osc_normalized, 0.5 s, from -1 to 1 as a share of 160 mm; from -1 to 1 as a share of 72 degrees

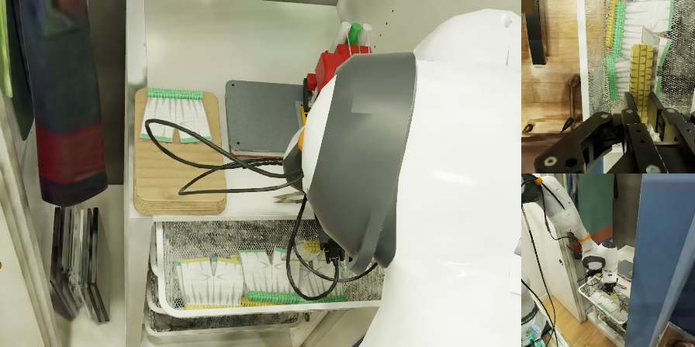R 416 -162 55, 1 3 -100, 100 4 1, 17. Camera -10 184 885, 55 -22 -81, -9 -98 20

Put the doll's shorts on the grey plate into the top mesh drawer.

[0.012, 0.002, -0.129, 0.002, -0.001, 0.000, 1.00]
